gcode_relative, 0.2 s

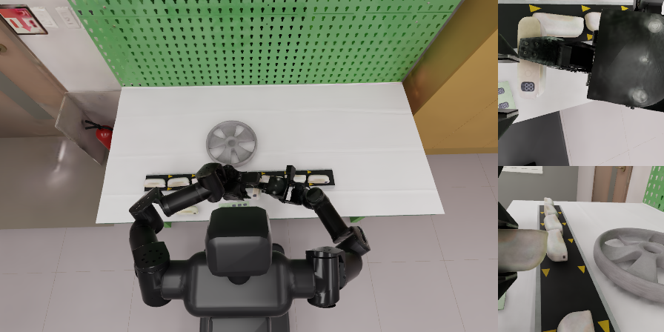R 430 -79 139, 29 81 -51, -5 -52 -86, 38. L 389 -32 198, -7 -49 -87, -98 18 -2, 48. Camera -23 -20 1427, 40 -1 -92, 0 -100 1

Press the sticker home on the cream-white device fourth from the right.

T1 G91 G1 X4.8 Y3.6 Z-3.8 A-4.5 B-3.3 C7.5 S0.0
T2 G91 G1 X11.7 Y30.6 Z-10.9 A2.6 B0.2 C1.9 S64.2
